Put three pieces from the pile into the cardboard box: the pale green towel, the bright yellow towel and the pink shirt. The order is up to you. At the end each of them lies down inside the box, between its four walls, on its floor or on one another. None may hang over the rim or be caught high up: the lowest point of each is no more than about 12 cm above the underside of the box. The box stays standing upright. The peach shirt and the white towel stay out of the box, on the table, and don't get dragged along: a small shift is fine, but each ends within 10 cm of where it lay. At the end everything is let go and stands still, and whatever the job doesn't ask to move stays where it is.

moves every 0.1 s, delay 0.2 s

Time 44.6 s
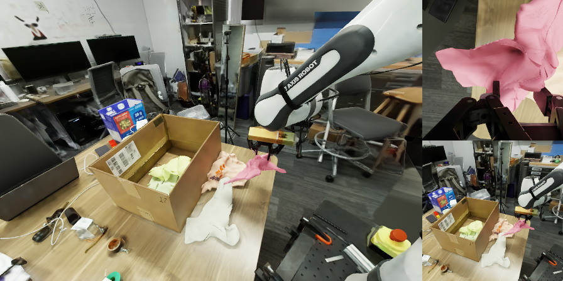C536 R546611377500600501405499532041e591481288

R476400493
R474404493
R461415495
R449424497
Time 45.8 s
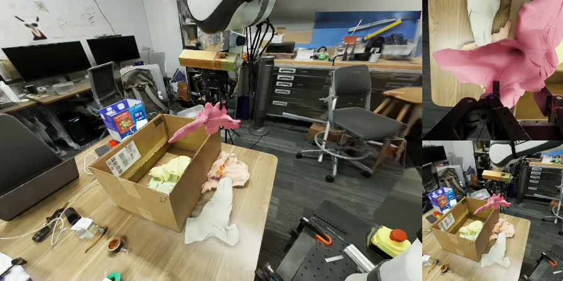C536 R493558379495600507405493531041e581483289

R404513507
R407523507498501501490
R419544506
R431561506497501498490
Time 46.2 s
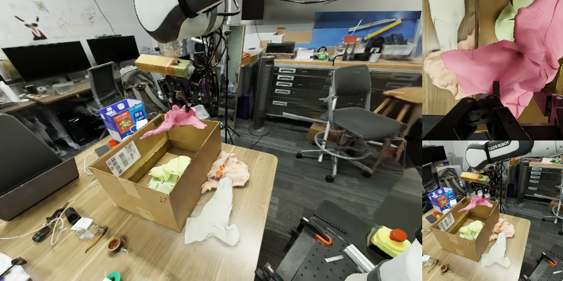C536 R465562381491599508406489531041e565491299

R450576505497501497490
R463585505497501497490
R477589504498500497490
R487589502498500497490
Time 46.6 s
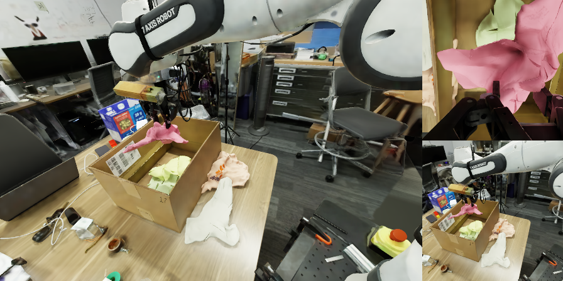C536 R450583382494600505406492532041e551503307

R492588500498500497490
R495588498498500497490
R498586498499500497490
R499585498499501497490
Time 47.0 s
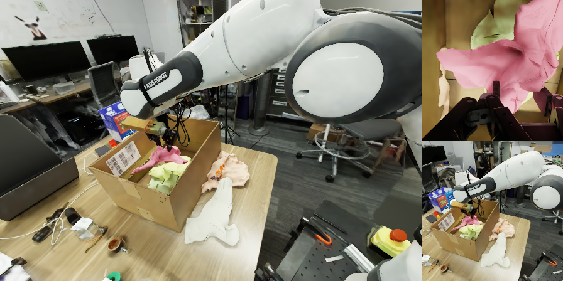C536 R447612383497600502405496532041e543514313

R499572498
R499560499499500498490
R497543500
R496531501
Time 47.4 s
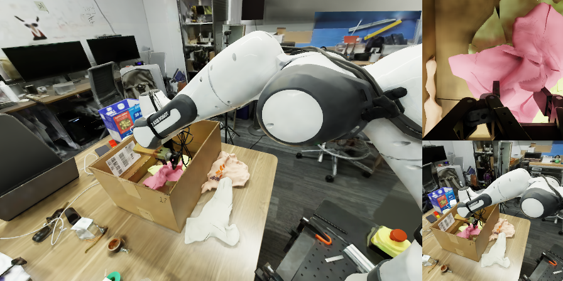C536 R448637382499600500405499532041e538524316

R495517501
R496509501
R496503501500500499520
R496502501500500499520
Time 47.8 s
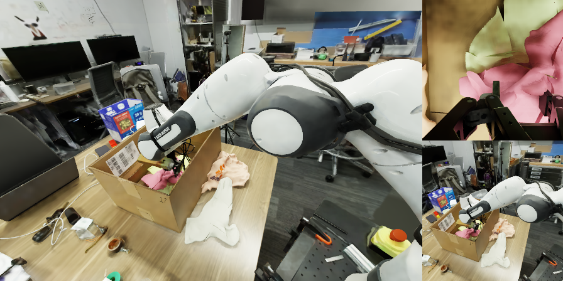C536 R447645382500600500405500532041e536530318

R497501500500500499520
R499502499500500499513
R500501498
hold
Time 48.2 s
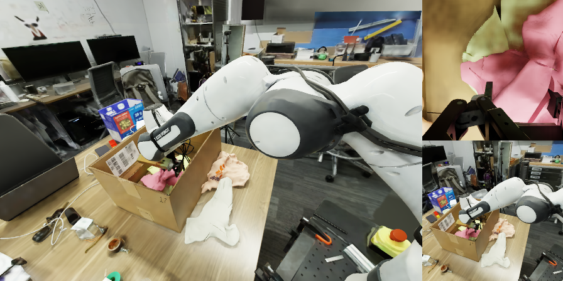C536 R447645382499600500405499532061e536531318

hold
R499500498
R500500498
hold
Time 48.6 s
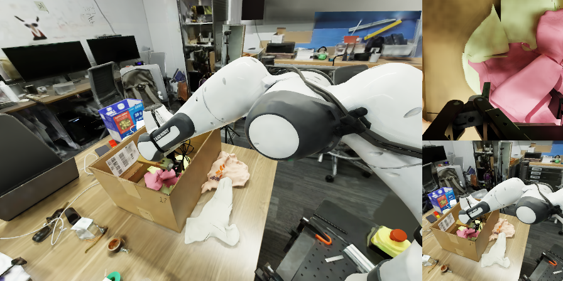C536 R446645382499600500405499533060e535531317

hold
hold
hold
hold
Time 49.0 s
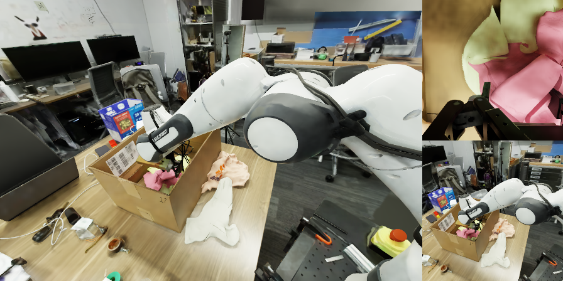C536 R446645382500600500405500533060e535531317

hold
hold
R502482499
R503463499
R506437498
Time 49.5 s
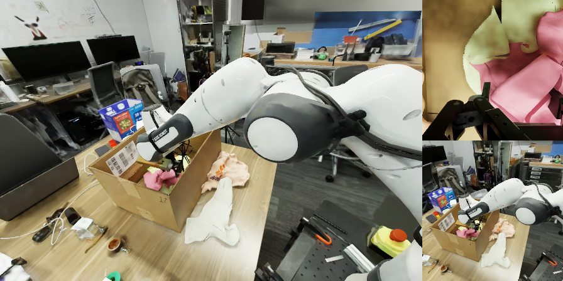C536 R446645382500600500405500533060e535530317

R509415496
R512402493500499500505
R514398490499499500505
R516403488499499500516
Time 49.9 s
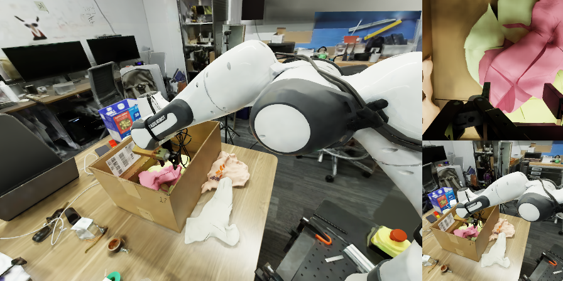C536 R446626384500600501406500533061e538523315

R517409488499499499512
R515424490500499499517
R512437491500499499508
R508462493500499500507
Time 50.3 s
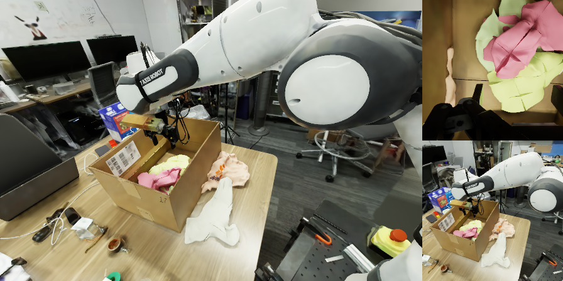C536 R449597382500600500405500533077e544512311

R506482495
R505496497
R504502498
R504502498
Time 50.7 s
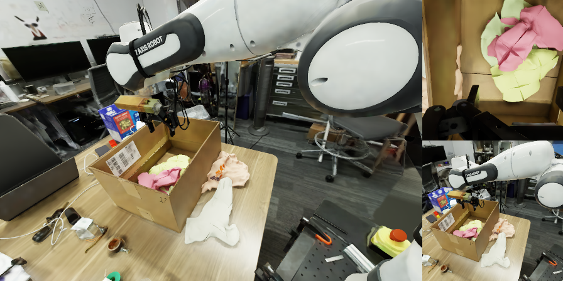C536 R450587381499600500405499532084e546508309

R503502498
R503502497
R503501498
R502500498
R501498499
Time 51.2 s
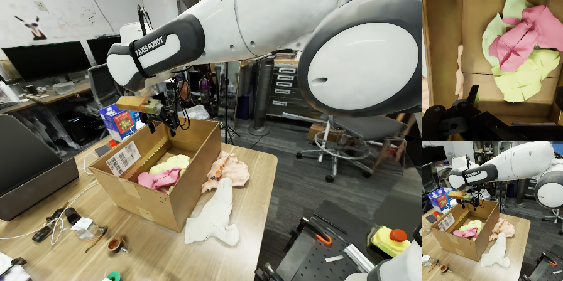C536 R451588381500600500405500532084e547508309

R501497499
R500497500
hold
hold
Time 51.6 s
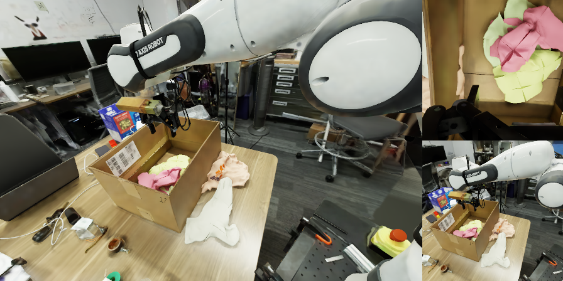C536 R451587380500600499405500532084e547507309

hold
R499501501
R499501501
hold
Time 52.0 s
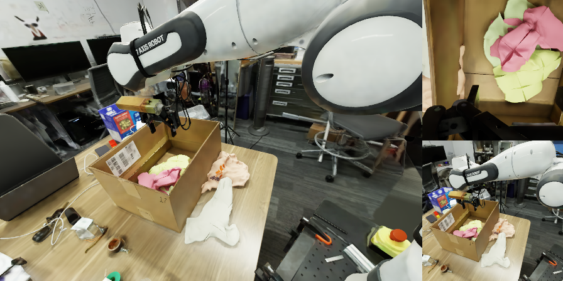C536 R451587380500600500405500532084e547507308

hold
hold
hold
hold
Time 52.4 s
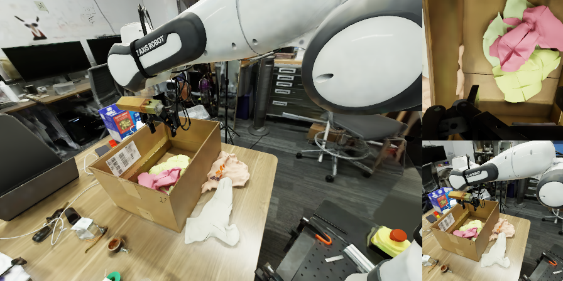C536 R451587380500600500405500532084e547507308

hold
hold
hold
hold
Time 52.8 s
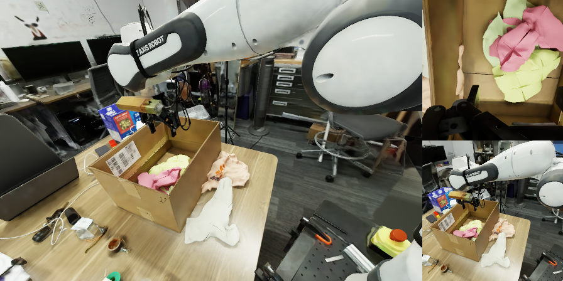C536 R451587380500600500405500532084e547507308

hold
hold
hold
hold
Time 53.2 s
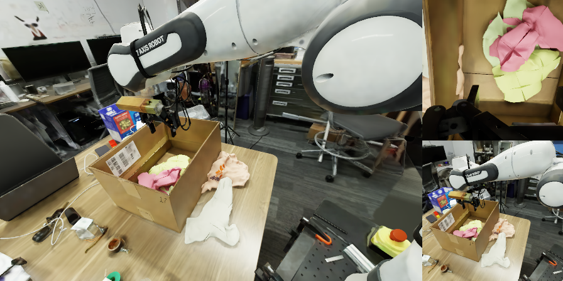C536 R451587380500600500405500532084e547507308

hold
hold
hold
hold
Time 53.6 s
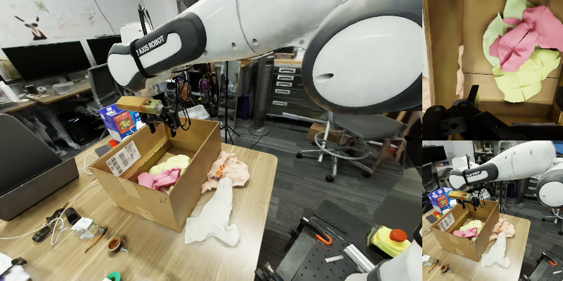C536 R451587380500600500405500532084e547507308

done
